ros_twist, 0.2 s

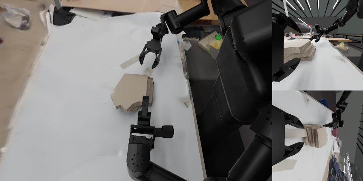R 375 -258 69, 33 86 -39, 93 -37 -1, 61. L 387 -3 103, -9 -95 -31, 2 31 -95, 94. Camera 422 440 894, 1 -54 -84, -100 -1 -1

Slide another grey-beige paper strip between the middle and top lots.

right_twist: {linear: {x: 0.190, y: -0.200, z: -0.031}, angular: {x: -0.05, y: 0.01, z: -1.21}}
right_gripper: {position: 0.062}
left_twist: {linear: {x: -0.001, y: -0.003, z: -0.002}, angular: {x: -0.01, y: 0.01, z: 0.01}}
left_gripper: {position: 0.094}
